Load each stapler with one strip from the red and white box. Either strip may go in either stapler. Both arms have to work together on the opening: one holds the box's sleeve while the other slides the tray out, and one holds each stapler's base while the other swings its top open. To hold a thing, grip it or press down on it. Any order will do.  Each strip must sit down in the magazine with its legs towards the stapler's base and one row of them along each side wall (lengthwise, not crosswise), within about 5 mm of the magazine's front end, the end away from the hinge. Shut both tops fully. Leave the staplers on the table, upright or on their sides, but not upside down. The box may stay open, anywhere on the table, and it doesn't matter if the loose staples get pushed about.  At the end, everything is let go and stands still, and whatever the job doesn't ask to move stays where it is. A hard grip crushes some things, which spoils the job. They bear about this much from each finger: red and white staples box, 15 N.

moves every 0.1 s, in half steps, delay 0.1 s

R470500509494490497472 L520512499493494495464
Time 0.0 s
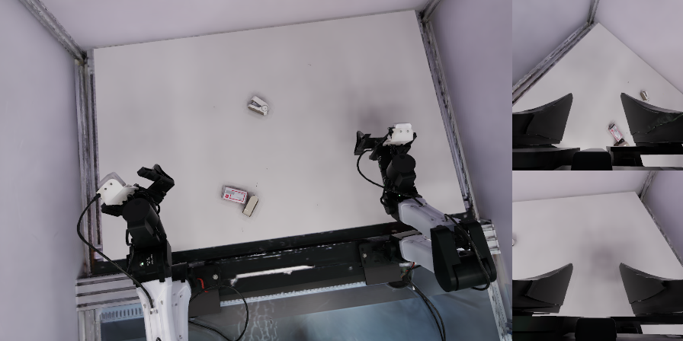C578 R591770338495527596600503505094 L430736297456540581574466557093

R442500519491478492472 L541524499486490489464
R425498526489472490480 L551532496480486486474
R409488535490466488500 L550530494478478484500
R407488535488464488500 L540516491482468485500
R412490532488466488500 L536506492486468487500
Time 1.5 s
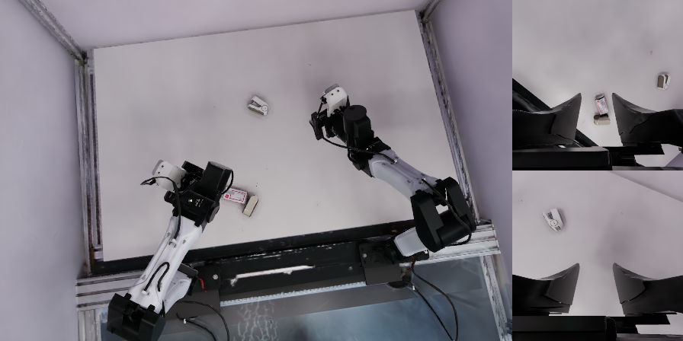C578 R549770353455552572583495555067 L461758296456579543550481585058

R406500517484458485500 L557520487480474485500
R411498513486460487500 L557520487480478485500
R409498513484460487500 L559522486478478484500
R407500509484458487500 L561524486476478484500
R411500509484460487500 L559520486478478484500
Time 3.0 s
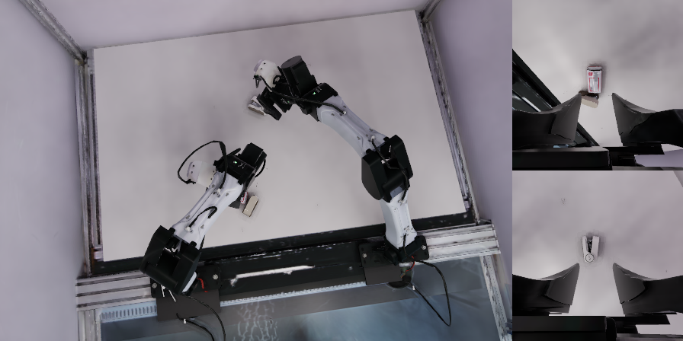C578 R513775364440573533548501588067 L485773295469595508523499597058

R473500502502492502500 L498520488495498505500
R473502502502494502500 L498522488495500505500
R471502505504494503500 L498522488495500505500
R473500502504494503500 L498520488495500505500
R475494502503494505500 L498514488495500505500
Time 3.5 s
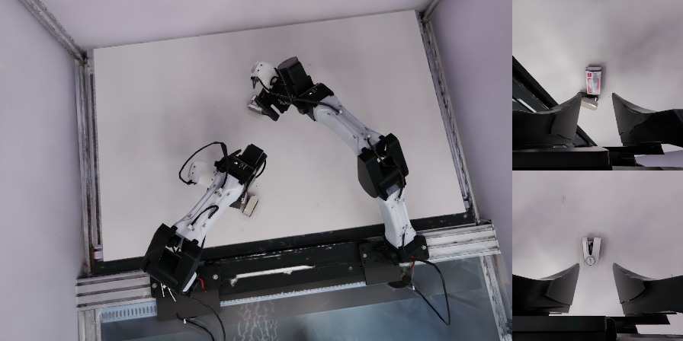C578 R511778364440574531547501588067 L486776295469595509523499597058

R477486504505494505500 L498510489495500505500
R479482507505494505500 L498508488495500505500
R479482507505494505500 L496506487495500505500
R479484507505494505500 L496506485495500505500
R484488501503496505500 L496506485495500505500
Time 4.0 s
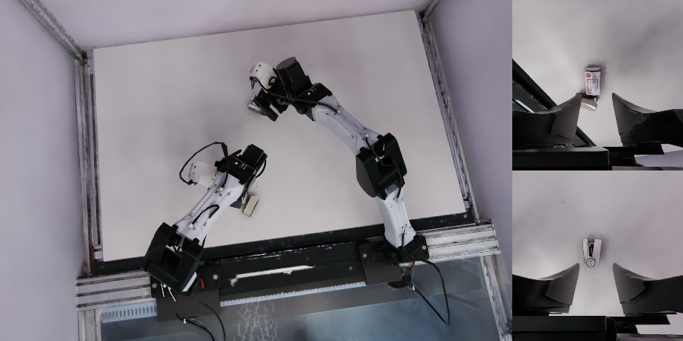C578 R510778365440573531547501588067 L486776295469595509523498597058

R488494496 L496506485495500505500
R492498497 L496504489495500505500
L493502491
L493498493
L495498495
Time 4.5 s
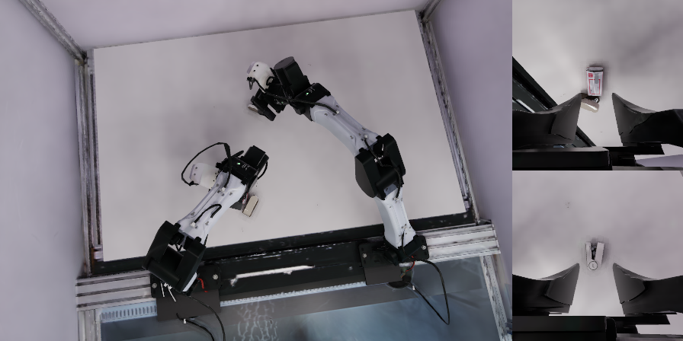C578 R508777364438572531545501589067 L486777294468594507523500597058

L496496497
hold
hold
L499498504
L499498504
